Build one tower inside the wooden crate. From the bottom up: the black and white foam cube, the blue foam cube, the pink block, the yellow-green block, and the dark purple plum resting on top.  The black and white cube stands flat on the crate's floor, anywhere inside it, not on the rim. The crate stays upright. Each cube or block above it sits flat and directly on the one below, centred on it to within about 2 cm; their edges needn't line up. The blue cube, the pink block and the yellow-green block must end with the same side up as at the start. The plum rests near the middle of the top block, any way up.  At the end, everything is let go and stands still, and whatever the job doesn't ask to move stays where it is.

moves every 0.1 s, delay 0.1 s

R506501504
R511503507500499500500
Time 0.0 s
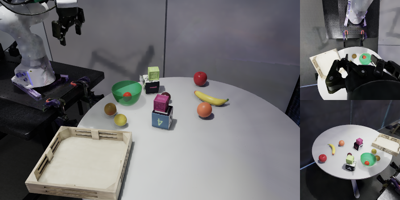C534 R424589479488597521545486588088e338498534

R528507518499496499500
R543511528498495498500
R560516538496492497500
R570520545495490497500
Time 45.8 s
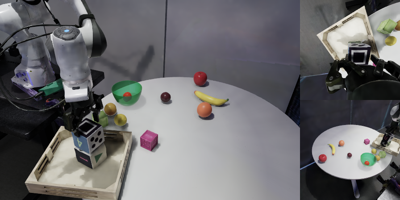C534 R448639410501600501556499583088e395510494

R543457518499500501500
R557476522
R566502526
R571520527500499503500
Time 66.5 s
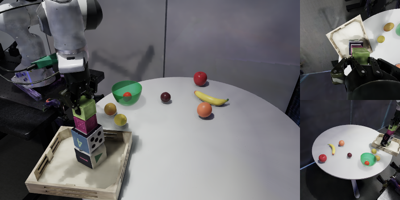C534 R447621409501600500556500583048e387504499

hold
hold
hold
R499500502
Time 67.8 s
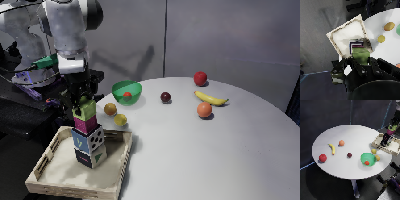C534 R447621408500600500556500583048e387504499

R500499500500500500530
R500499500500500500530
R500499500500500500523
R497493503500500500524
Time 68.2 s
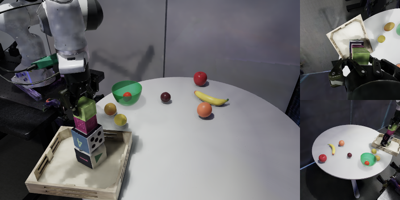C534 R447621408500600500556500583072e387504499

R495486506500500500516
R496468506500500500508
R497451506
R505447511
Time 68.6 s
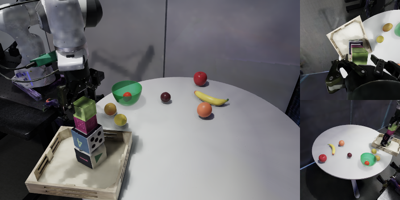C534 R447616409501600501556499583088e385503501

R512449517
R525469533
R536487546498499502500
R543507558
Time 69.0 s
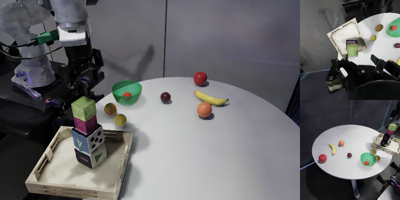C534 R454603416502600501556498583088e382500506

R545521565499498502500
R543531567
R542536564497498500500
R541539561497498500500
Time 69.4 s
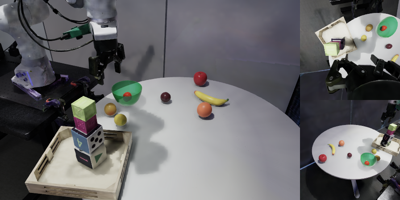C534 R468608435500600503554498584088e385500509

R542541560497498500500
R543543558497498500500
R544543557497498499500
R545544557497498499500
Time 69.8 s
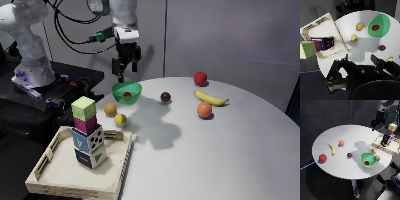C534 R484620458499600503551498586088e391502512

R546543557497498499500
R547543557497498499500
R549543557497498499500
R551544555497498499500
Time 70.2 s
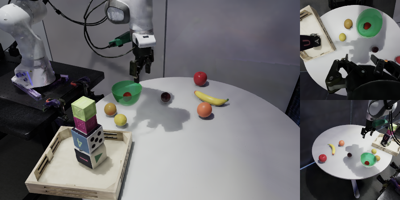C534 R496632478499600502549499587088e401507514

R553545554498498499500
R553549552
R553552550498499499500
R548554542
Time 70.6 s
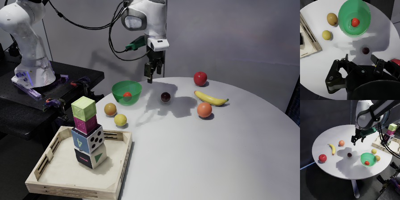C534 R508643495499600502547499588088e411513517

R543554536
R532546521
R523537509
R516522500
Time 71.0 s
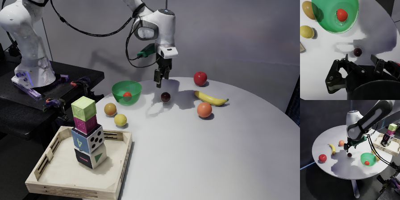C534 R518659507498600501546500589088e422523520

R512511496
R509503496
R507501497
R505501497
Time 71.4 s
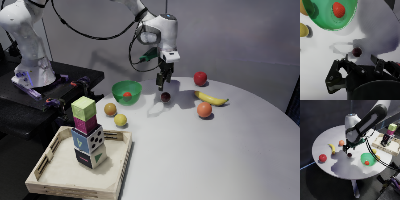C534 R520661507498600501546500589088e425526520

R504502497
R504503498
R503503499
R502502500
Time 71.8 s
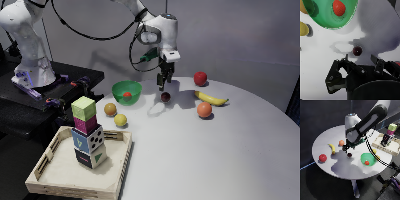C534 R521661506500600500547500588088e425527519

hold
hold
hold
hold
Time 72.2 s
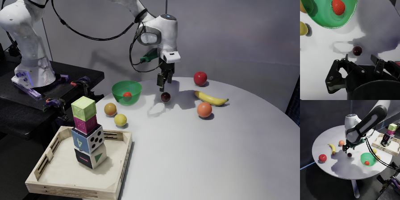C534 R521661506500600500547500588088e426528519

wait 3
R502505500
R506510500
R506523500
R505534500
R504539500
R503539500
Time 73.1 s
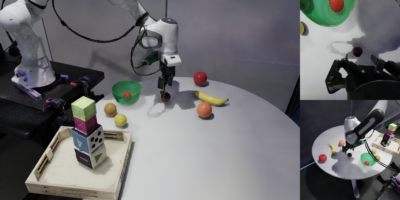C534 R522667506500600500547500588088e428531519

R504530500
R504521500
R501510500
R498503501
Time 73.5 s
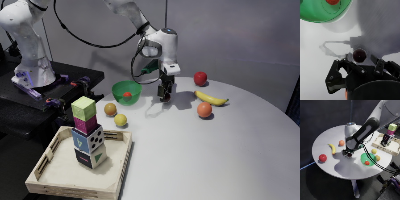C534 R522677506499600500547500588088e431537518

R497499501
R497498501
R497498501500499500460
R497498500500499500460
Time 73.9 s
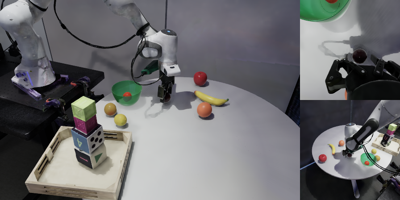C534 R522677506500600500547500588085e432537518

R497498500500499500460
R497498500500499500460
R497498500500499500460
R497498500500499500460
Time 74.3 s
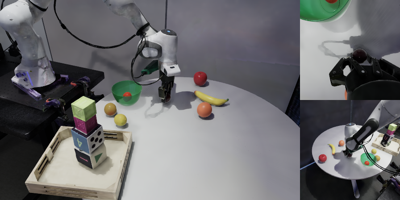C534 R522677507500600500547500588053e432537518

R496499500500499500460
R496499500500499500460
R497499500500499500460
R497499500
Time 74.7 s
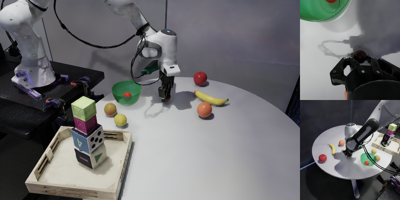C534 R522677507500600500546500589053e432537518

R497499500
R498499500
hold
hold
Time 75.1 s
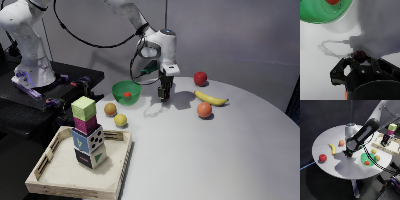C534 R521677507500600500546500589053e431536518

R502499500
R502499500
R502499500
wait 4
R500494498
R498487496
R487473485500502500490
R474462474
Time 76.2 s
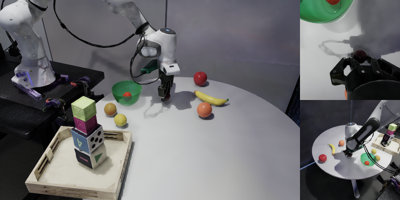C534 R522675506501600500546500589053e429533517

R460451459500505501490
R452443450500506502490
R448440445501508502490
R447440446502509502490
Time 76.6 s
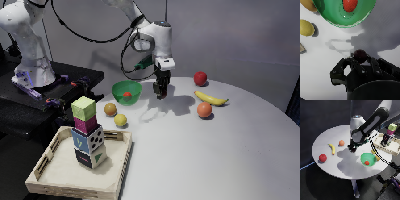C534 R513661490502600498551501586053e421523514

R446442448502510502490
R445444450502511502490
R446446451502512501490
R447447452503512501490
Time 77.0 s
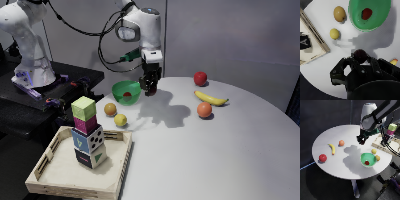C534 R499644471501600497559502580053e408512511

R447447452503512501490
R449447452503512500490
R450447452503512500490
R451447452503512500490
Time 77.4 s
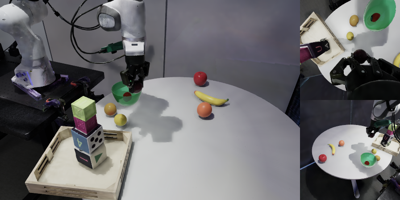C534 R484628453500600497569502572053e395504510

R453448451503512500490
R454448450503512500490
R456449447503512500490
R459449443502511500490
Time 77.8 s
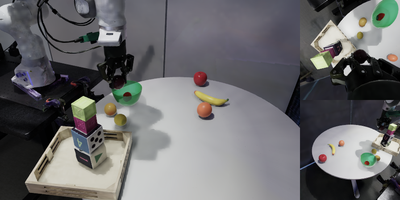C534 R468613436500600498578501563053e385500510

R461453438502510500490
R462458435502509500490
R466473440502508501490
R471487447502506501490
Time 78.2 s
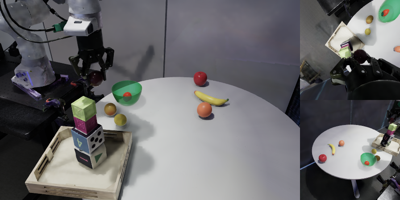C534 R453599417501600498584501555053e380499508

R484510463503504501490
R495527474503503501490
R504532485503501501490
R509529489
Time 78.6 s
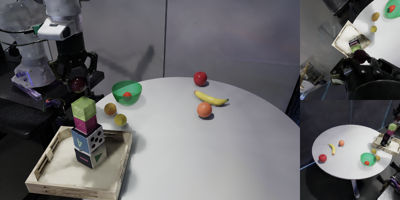C534 R446602409500600500586501552053e381500505

R508521494
R505515498
R505508499
R505505500
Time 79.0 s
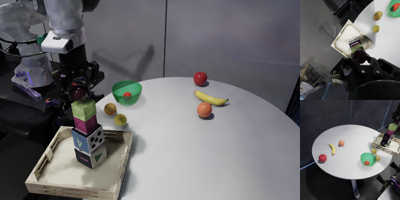C534 R446608409498600500585501552053e383501503

R506503499
R506502499
R506501499
R506501499
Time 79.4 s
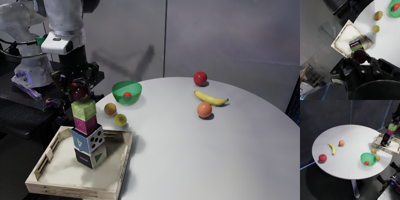C534 R446608409499600500585501552053e383501503

R506502499
R504502499
R503502498
R502502498
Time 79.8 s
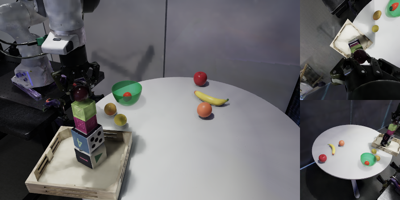C534 R447608409500600500586500552053e383501503

R501501498
R501500498
hold
R501499498
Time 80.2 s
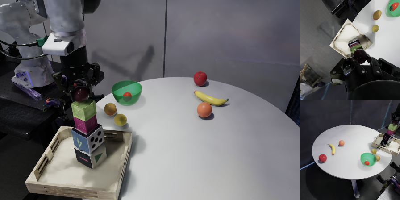C534 R447608408500600500586500552053e384502502

R501499498
R501499498
hold
hold
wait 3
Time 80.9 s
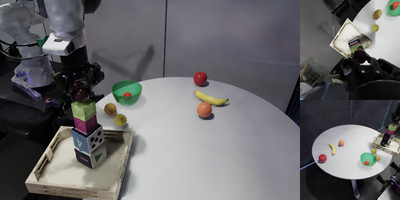C534 R448608408500600500586500552053e384502502

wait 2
R499500501500500500530
R499500501500500500530
R499500501500500500530
R499499501500500500522
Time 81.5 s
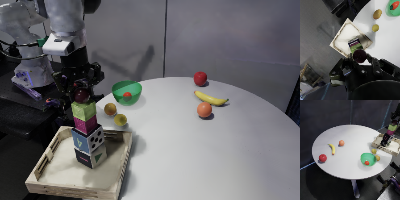C534 R448608408500600500586500552068e384502502

R497494504500500500520
R495488507500500500511
R495471507
R495454507
